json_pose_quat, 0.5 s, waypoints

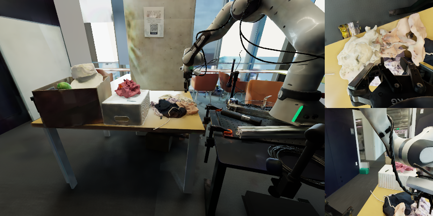R 530 -421 159, -1 1 -100, 9 100 1, 48. Camera 423 711 482, 26 -88 -40, -96 -28 0
{"arm": {"position": [0.530, -0.421, 0.159], "rotation": [0.005, -0.047, -0.999, -0.003], "gripper": 0.048}}

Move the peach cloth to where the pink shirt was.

{"arm": {"position": [0.491, -0.364, 0.125], "rotation": [0.004, -0.341, -0.940, 0.000], "gripper": 0.038}}
